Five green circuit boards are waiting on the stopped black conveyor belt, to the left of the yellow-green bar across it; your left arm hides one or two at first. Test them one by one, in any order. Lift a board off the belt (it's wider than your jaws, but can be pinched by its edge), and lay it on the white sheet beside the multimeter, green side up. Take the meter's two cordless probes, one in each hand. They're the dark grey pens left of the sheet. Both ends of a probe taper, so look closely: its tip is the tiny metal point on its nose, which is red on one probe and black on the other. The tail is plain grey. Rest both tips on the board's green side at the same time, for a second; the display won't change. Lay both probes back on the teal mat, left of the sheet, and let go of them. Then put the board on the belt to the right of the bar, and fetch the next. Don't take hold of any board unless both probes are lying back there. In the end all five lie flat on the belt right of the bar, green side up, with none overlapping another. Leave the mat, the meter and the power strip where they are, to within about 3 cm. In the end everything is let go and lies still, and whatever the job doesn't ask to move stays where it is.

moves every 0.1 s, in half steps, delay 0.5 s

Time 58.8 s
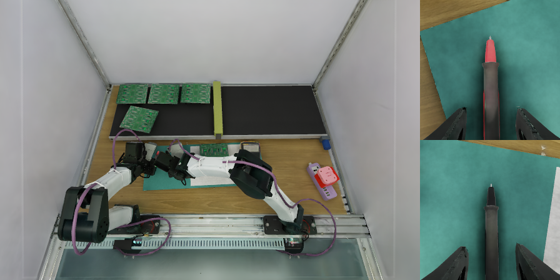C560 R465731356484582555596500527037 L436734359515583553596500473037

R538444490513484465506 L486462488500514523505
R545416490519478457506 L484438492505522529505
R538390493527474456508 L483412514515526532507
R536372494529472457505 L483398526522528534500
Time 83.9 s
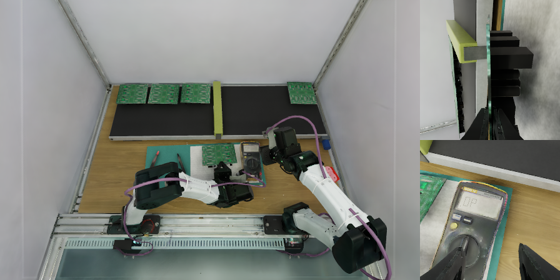C560 R556702358483579559596500528041 L512719351496536593509593465002

R500496503 L494498502
R500496503 L495496504
R500496503 L497496502
R497496502
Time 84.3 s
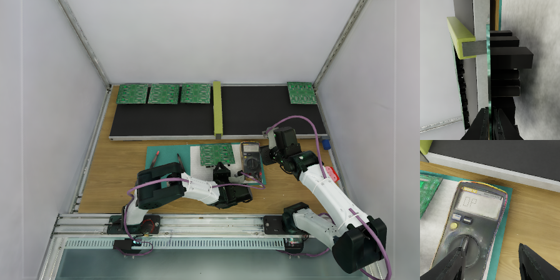C560 R556702358483579559596500528041 L510721352493533594503594467002

R497496502
R497496502
R500496503 L503498500
R500496503 L504498499
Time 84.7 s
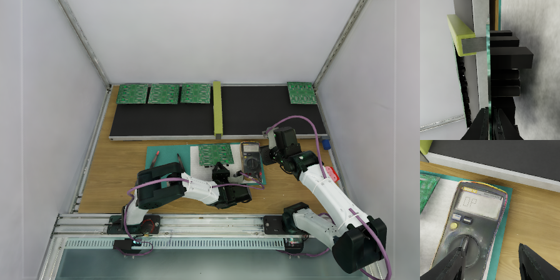C560 R556702358483579559596500528041 L509721352492533594502594467002

R500496503 L504498499
R500496503 L504498499
R500496503 L504498499
R500496503 L503498500
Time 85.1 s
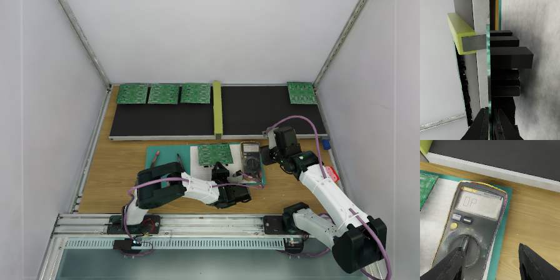C560 R556702358483579559596500528041 L509721352491533594501595467002

L504498499
L503498500
hold
L503498500
L503498500500500497514
L503498500500500497507
L504498499500500497505
